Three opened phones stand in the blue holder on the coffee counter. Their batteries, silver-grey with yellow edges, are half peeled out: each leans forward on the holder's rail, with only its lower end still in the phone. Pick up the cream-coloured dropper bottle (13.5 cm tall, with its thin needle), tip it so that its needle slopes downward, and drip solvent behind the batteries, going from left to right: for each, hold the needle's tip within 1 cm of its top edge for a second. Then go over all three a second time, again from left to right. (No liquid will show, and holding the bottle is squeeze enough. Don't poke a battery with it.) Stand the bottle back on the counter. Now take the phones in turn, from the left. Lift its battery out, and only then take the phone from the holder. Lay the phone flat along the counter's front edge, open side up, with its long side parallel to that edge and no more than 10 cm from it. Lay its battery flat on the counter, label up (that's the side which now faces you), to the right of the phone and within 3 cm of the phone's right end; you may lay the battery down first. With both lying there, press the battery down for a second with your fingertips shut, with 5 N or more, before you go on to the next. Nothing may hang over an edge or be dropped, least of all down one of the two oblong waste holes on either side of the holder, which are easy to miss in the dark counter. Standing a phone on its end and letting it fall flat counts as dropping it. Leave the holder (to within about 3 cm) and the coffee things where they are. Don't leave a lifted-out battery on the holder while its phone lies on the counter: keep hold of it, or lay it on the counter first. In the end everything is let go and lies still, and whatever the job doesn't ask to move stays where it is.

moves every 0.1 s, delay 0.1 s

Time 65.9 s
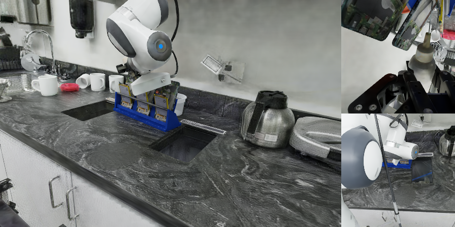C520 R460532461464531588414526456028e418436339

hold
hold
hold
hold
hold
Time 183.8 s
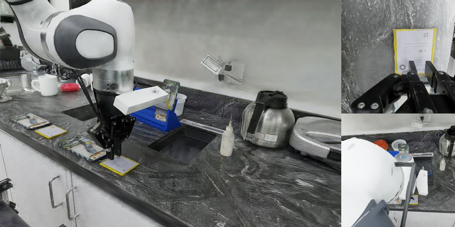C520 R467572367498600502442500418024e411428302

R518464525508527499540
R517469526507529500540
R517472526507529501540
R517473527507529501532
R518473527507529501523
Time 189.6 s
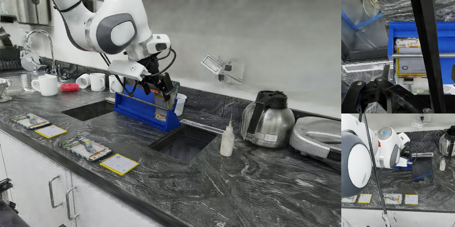C520 R491553429529589535424499565088e412432335

R509515507
R508513506
R507510505
R506508504
R506507504
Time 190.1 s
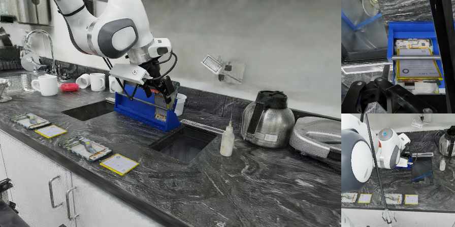C520 R492555430529589535424499564088e414434338

R505507503
R505507503
R505507503
R503505502
R502503502
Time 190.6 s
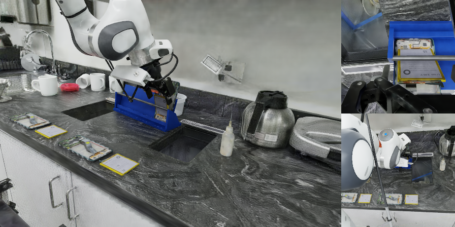C520 R493557431529589535423500564088e414434339

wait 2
R499498499
R499498499
R499499499
R499499499
R499499499
R499499499
R499499499
R499499499
R499499499500500500460
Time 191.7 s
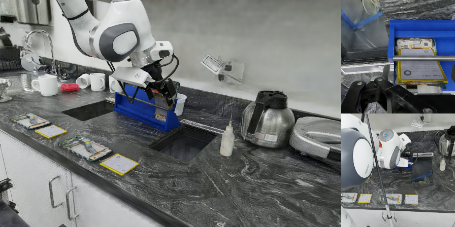C520 R494557431530589535423500564088e414435341

R499499499500500500460
R499499499500500500460
R499499499500500500460
R499499499500500500460
R499499498500500500460
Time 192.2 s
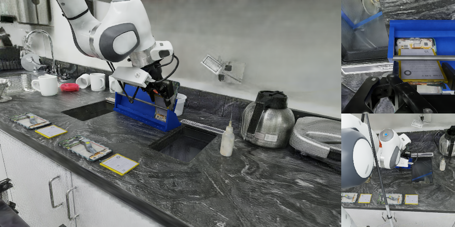C520 R494557431530589535423500564064e414435341

R499499498500500500460
R499499498500500500460
R499499498
R499499499
hold
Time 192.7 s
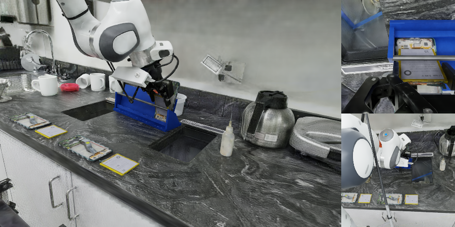C520 R493557431530589535423500564064e414435341

hold
R499491498
R498483497
R496462495
R492444493
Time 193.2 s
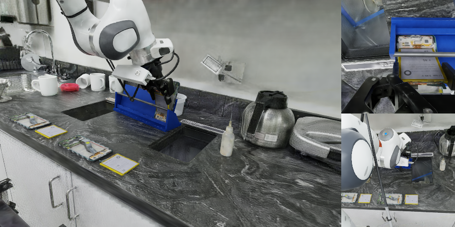C520 R494554431530588536423501564064e414434338

R491453493
R492469494
R494488495
R496500497
R497504500
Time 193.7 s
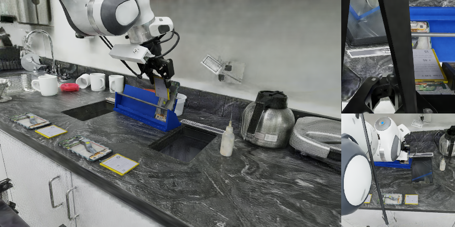C520 R492541429530588537423500563064e411430328

R498503501
R500501502
R502501502
R503500502
R503500502
